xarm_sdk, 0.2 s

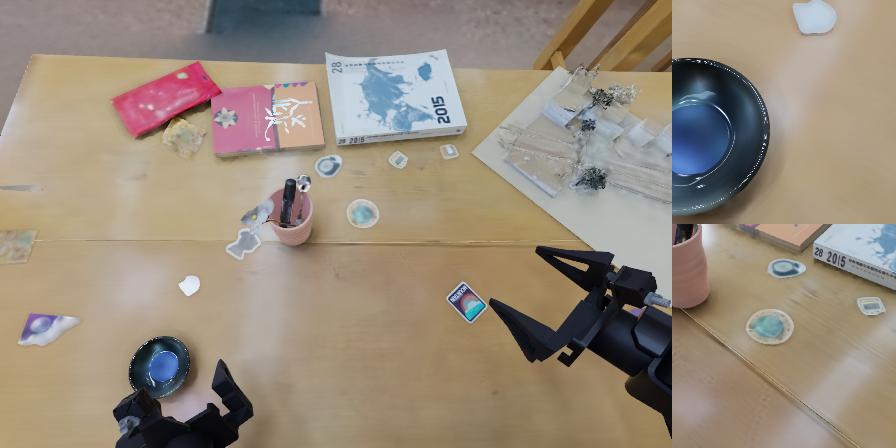R 378 -150 198, 69 59 -42, 65 -76 -1, 98. L 261 291 92, 67 29 -69, 47 -88 9, 99. Camera 303 104 617, 35 -4 -94, -4 -100 3
right.set_servo_cartesian([378.5, -150.1, 198.0, -178.7, -65.0, 39.2])
right.set_gripper_position(834)
left.set_servo_cartesian([261.3, 291.0, 91.7, 172.9, -46.2, 33.2])
left.set_gripper_position(838)

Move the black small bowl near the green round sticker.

right.set_servo_cartesian([378.4, -149.8, 197.8, -178.8, -65.0, 39.4])
right.set_gripper_position(850)
left.set_servo_cartesian([234.5, 317.4, 85.4, 178.6, -37.1, 30.2])
left.set_gripper_position(850)
